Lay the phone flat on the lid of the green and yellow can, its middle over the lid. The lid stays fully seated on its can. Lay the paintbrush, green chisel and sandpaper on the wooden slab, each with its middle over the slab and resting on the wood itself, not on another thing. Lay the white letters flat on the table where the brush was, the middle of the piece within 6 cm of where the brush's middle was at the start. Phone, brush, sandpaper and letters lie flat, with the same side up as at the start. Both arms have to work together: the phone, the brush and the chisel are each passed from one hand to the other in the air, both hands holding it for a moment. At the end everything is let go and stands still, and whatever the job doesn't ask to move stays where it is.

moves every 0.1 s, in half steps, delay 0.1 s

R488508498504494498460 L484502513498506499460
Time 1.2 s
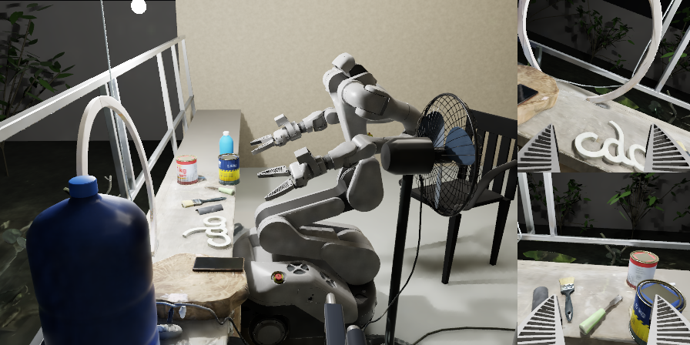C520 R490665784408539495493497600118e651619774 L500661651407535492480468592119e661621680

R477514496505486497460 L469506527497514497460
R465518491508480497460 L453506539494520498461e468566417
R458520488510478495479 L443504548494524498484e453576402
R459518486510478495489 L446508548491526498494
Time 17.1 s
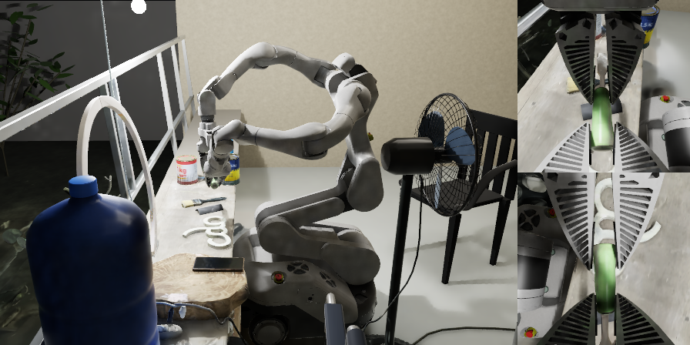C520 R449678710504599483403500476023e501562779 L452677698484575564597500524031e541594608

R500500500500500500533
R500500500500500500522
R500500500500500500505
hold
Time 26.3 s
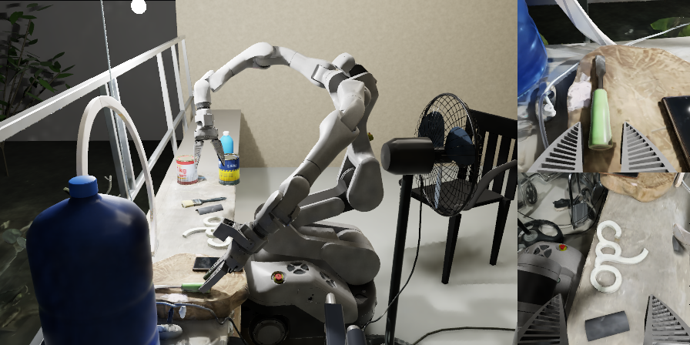C520 R447665717512587452403500476107e505566804 L458697548436576506510500599051e554582599

L510420543501496490500
L516444556500496482500
L512466547501498483500
L517480548501498480540
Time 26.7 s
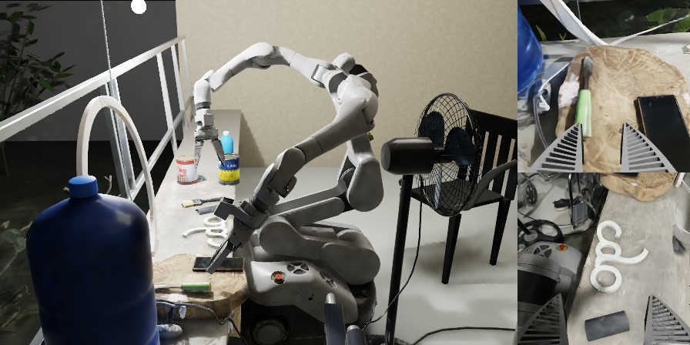C520 R447665717512587452403500476107e505566804 L462686556445583505508500600051e568570595

L529494556499496473540
L518494550498498480534
L518496552498500480517
L527502557498498475508e460466516
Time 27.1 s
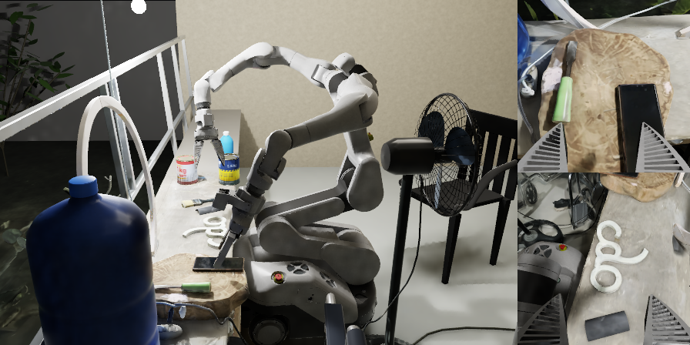C520 R447665717512587452403500476107e505566804 L468685565459591503506500600099e567565596

L520500551500498479500e458466519
L506488536497500485500
L514498533499500483500
L517504530500500484500
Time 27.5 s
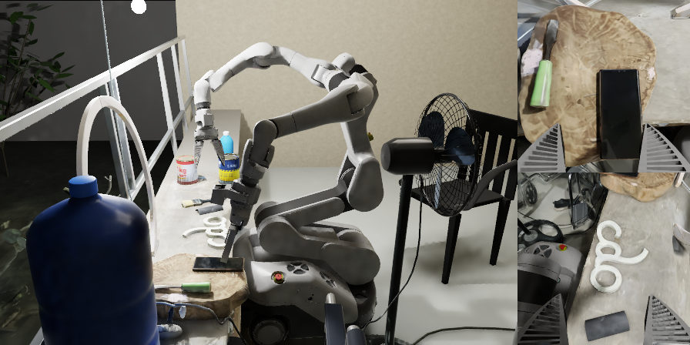C520 R447665717512587452403500476107e505566804 L472686575473596502504500600103e561560599

L512504523499498489500
L510504519498498490500
L508504515501500493500
L507502514500500494500
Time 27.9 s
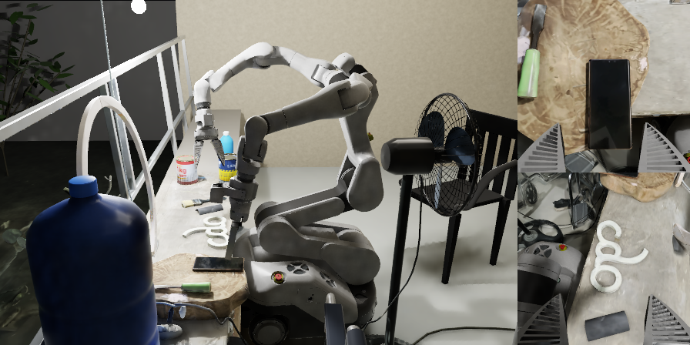C520 R447665717512587452403500476107e505566804 L475686579480598501504500600103e556558601

L507502511500500494500
L505502512e480484514
L505502512501500496500e479484516
L485486508498500499500
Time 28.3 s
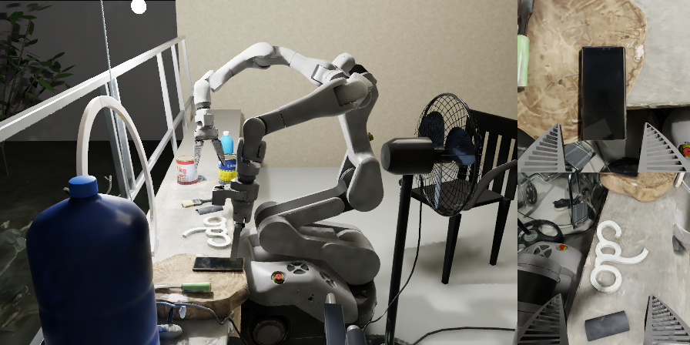C520 R447665717512587452403500476107e505566804 L478688582485599501503500600103e553557603

L494494508
L505500504
L502500504
hold
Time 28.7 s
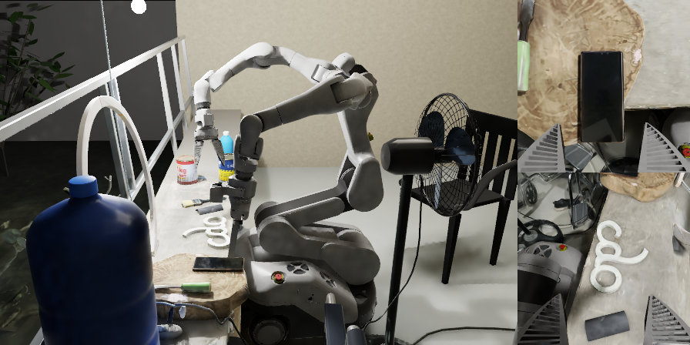C520 R447665717512587452403500476107e505566804 L477687583485599500504501600103e551556604

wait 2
L499512502
L496524499
L493536496501498498500
L494542498
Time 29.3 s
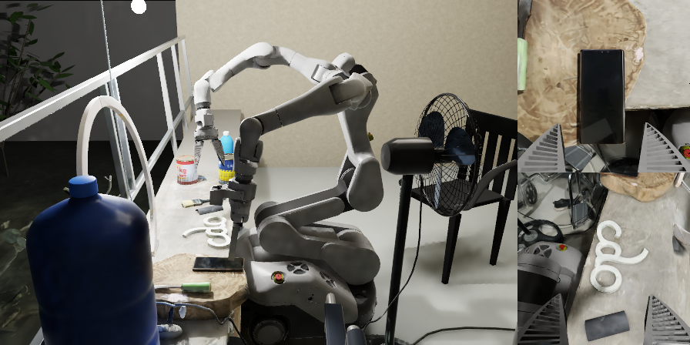C520 R447665717512587452403500476107e505566804 L476690582486599500503500600103e550557605

L497536497
L496528502
L495524503
L496522502
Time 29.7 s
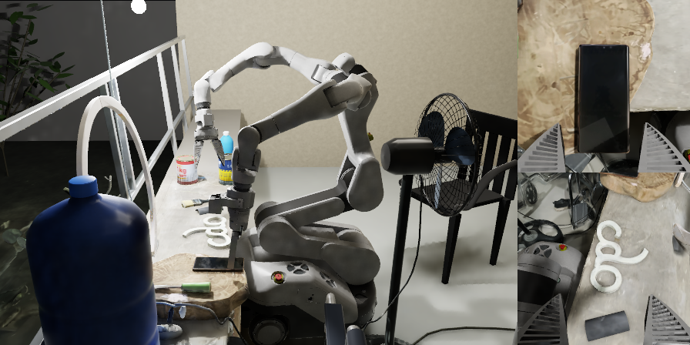C520 R447665717512587452403500476107e505566804 L476697582487599500502500600103e546560606

L494514500
L494510500
L495510503
L495512503
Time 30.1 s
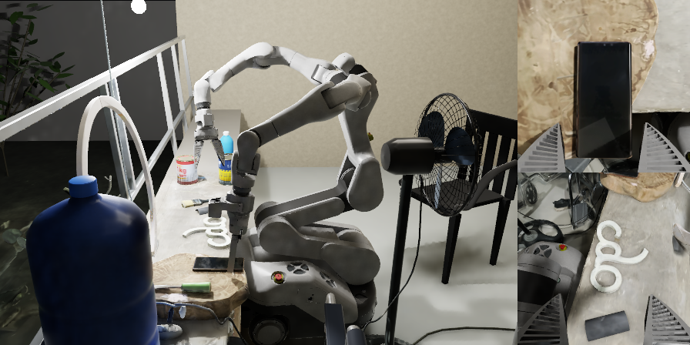C520 R447665717512587452403500476107e505566804 L476700582487599500502500600103e545562606

L494508500
L494508500
L493508502
L496508502
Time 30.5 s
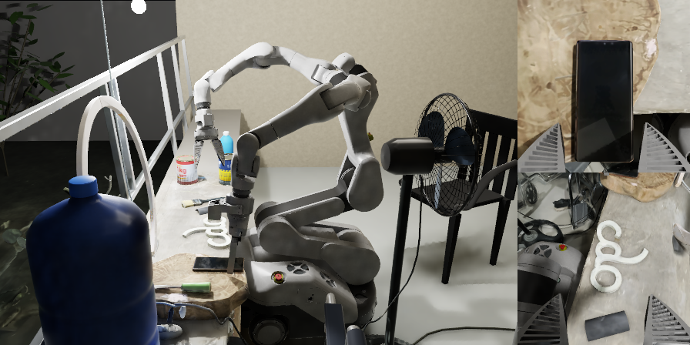C520 R447665717512587452403500476107e505566804 L476701582487599500502500600103e544563606

L496506502
L496504502500500503495
L495500503500500503495
L495498503502500501493
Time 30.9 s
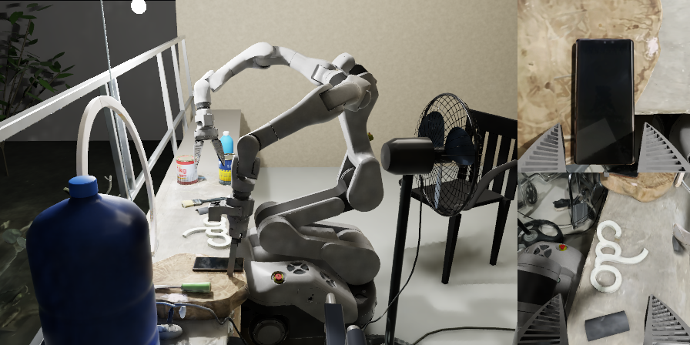C520 R447665717512587452403500476107e505566804 L476702582486599500502500600100e544563606

L496498502500500500493
L497500500500500500493
L499502502500500500493
L499500502500500500493
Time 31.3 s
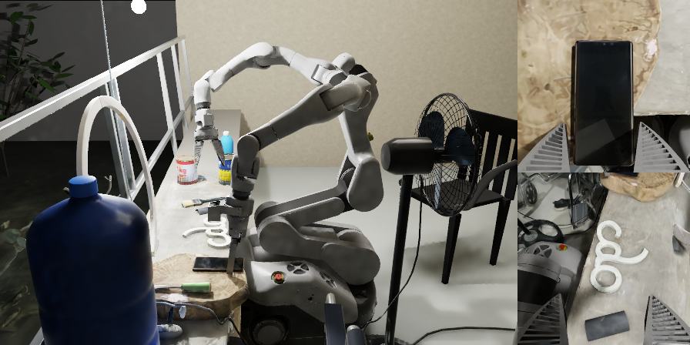C520 R447665717512587452403500476107e505566804 L475702582486599500502500600089e544563606

L499500502500500500493
L499500504502500501493
L499500504502500501493
L499500504500500500493
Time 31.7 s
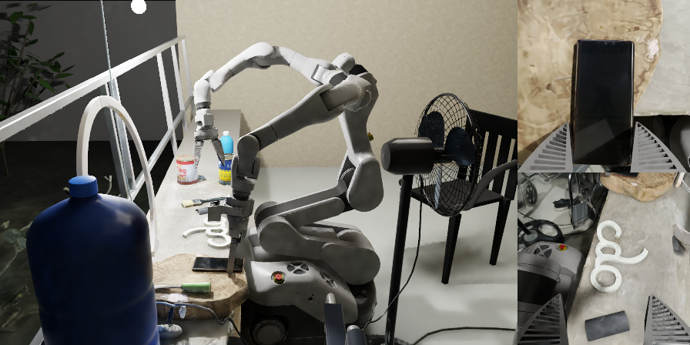C520 R447665717512587452403500476107e505566804 L475702581486599500502500600080e544563606

L499500504501500498493
L499500504501500498495
L500500503500500500495
L500500503500500500507
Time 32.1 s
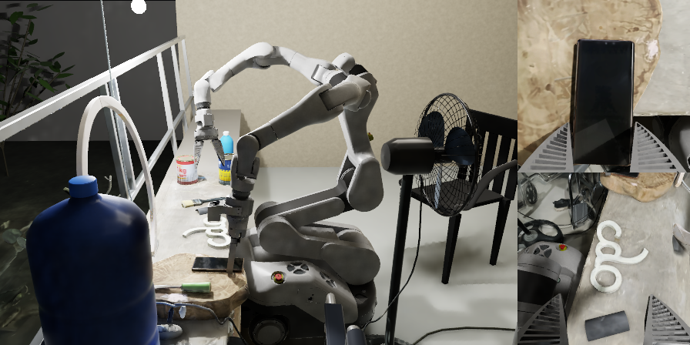C520 R447665717512587452403500476107e505566804 L475702582486599500502500600079e543563607

hold
hold
hold
hold
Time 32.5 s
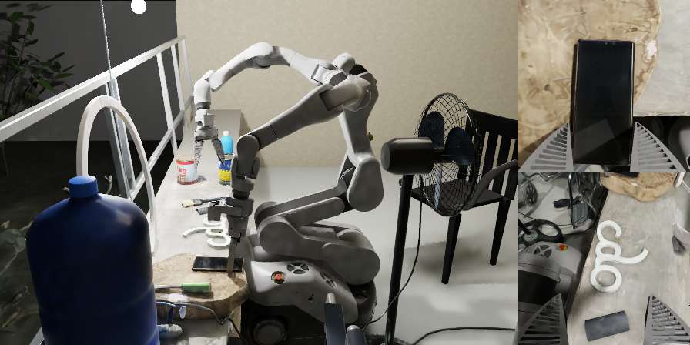C520 R447665717512587452403500476107e505566804 L475702582486599500502500600079e544563607

hold
L500484503500500500490
L499466507
L492450538500504500490
L485444566499508502490
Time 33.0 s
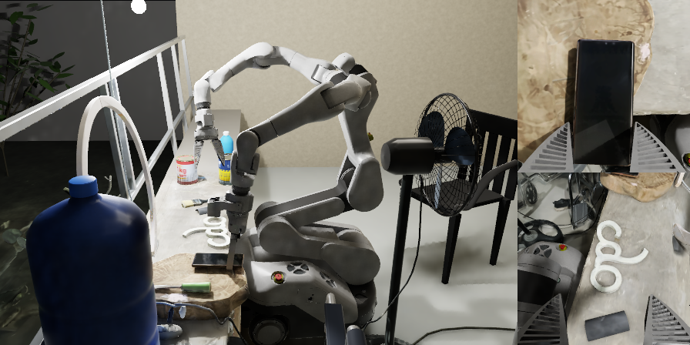C520 R447665717512587452403500476107e505566804 L475698585487599501502500600078e545561606

L480454575499516502490
L483470569499522502490
L484476565499524502490
L482480564499524502490
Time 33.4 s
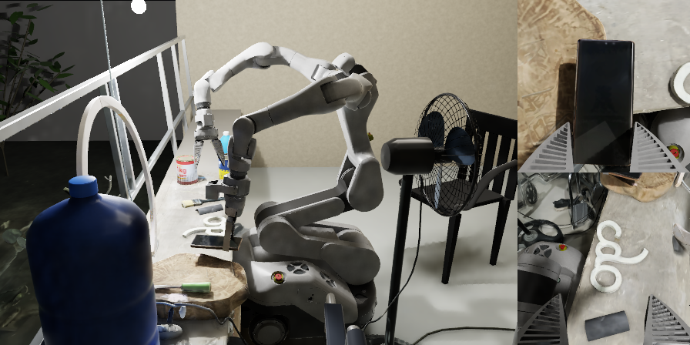C520 R447665717512587452403500476107e505566804 L472691600486599503514499599078e546556607

L483482567500526500490
L485484564500526500490
L482486564499526502490e489494509
L480486567497528503490e487494512
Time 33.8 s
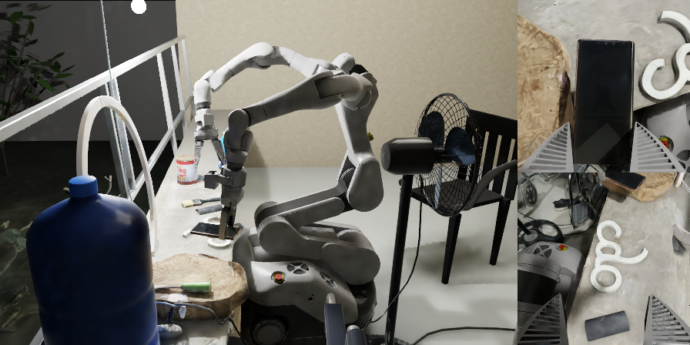C520 R447665717512587452403500476107e505566804 L469687613487599505531499595078e544553610

L492496564498526499490
L488492566498526499490
L481490568499526502490
L483492567499526502490
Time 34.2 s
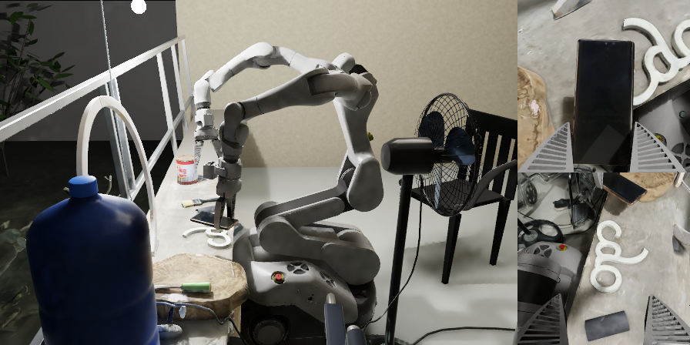C520 R447665717512587452403500476107e505566804 L466685627488599507548499588078e540551613

L484492568499528502490
L483492569499528502490
L484492568499526502490
L484492568499526502490e478502523
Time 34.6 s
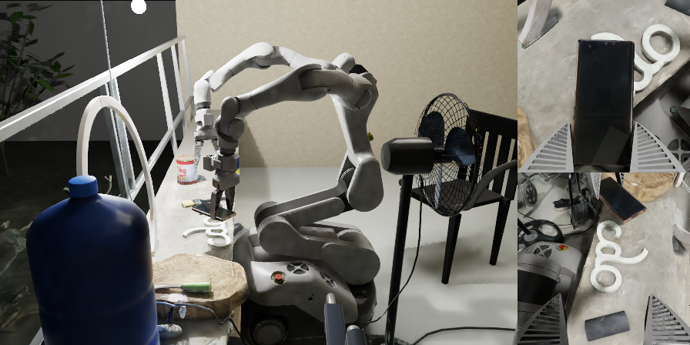C520 R447665717512587452403500476107e505566804 L464684641490599509563499577078e536549619

L483492569500528500490e476504525
L494500563498526499490
L488498563497524500490
L483494569499526502490
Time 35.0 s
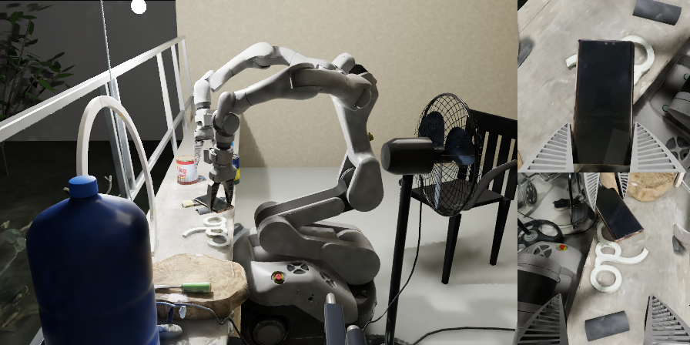C520 R447665717512587452403500476107e505566804 L461682655492599511576499564078e531548625

L483494567499526502490
L483492567500526500490
L480492570502528501490
L480494567500526503490e479508534
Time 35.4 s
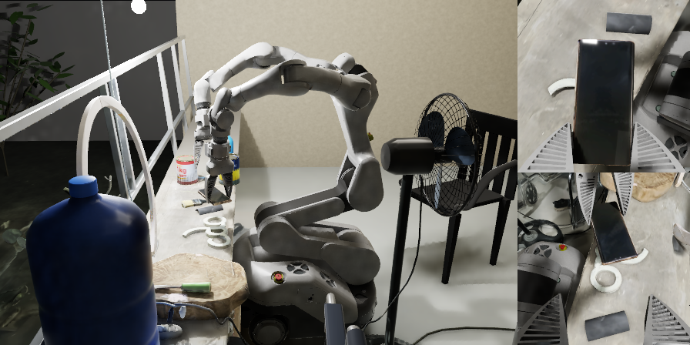C520 R447665717512587452403500476107e505566804 L459681669494599513587499549078e526547633

L484494562499524502490e480510530
L491500550498520499490
L490500539499516502490
L489496535500514503490
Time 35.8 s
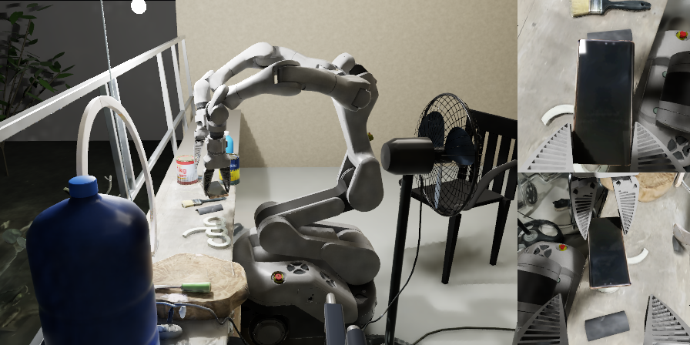C520 R447665717512587452403500476107e505566804 L456680681496599513594499535078e522548639

L489496528499510502490
L491498516499506502490
L494498513500506503490
L491498513502506501490
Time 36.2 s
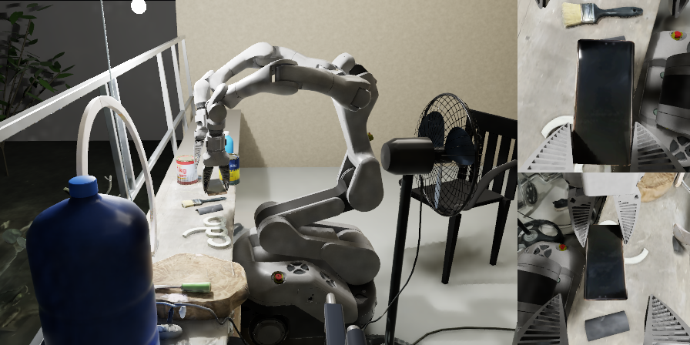C520 R447665717512587452403500476107e505566804 L455679686497599513596499530078e520548643

L493498515500506500490
L492498512499506502490
L492496512500506503490
L492496512
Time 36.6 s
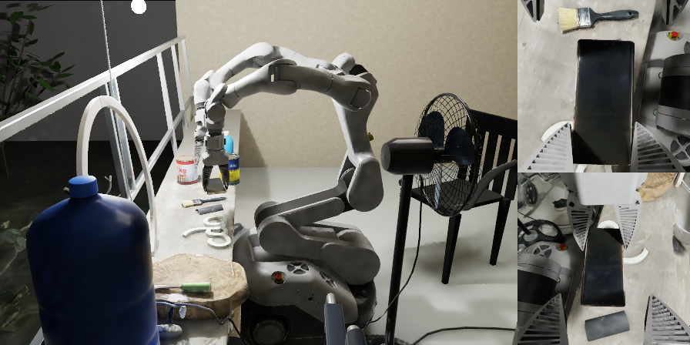C520 R447665717512587452403500476107e505566804 L455679689497599514597499526078e520549645

L494498510499504502490
L494498508
L493498502
L493498499
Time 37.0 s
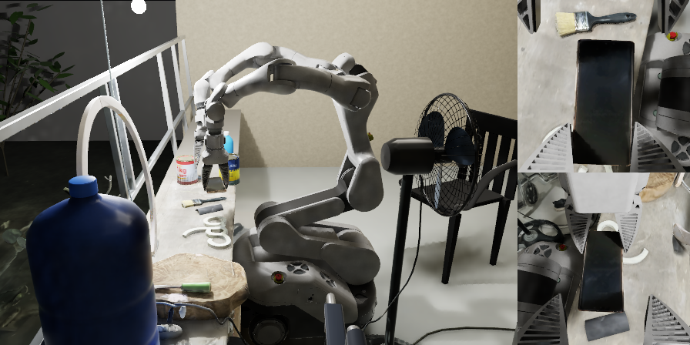C520 R447665717512587452403500476107e505566804 L455679691497599513597499524078e519549646

L496500499
L496500499
L496500499
L496500499
hold
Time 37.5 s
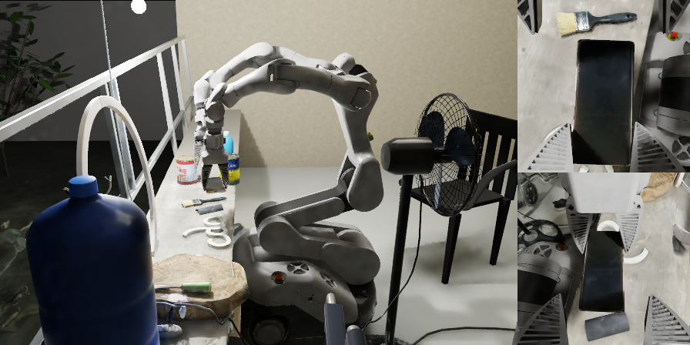C520 R447665717512587452403500476107e505566804 L454679691497599513597500524078e519549647

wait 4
R504514493496502499500
R506528487491502498500
R511536478490502497500
R510534477491502498500
